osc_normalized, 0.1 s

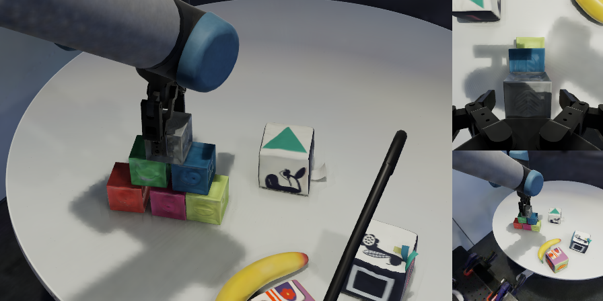R 585 65 145, 1 0 -100, -94 -35 -1, 85. Camera 5 -408 750, 64 41 -65, 54 -84 0

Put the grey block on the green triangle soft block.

[0.002, 0.000, 0.001, 0.000, -0.007, 0.002, -0.02]
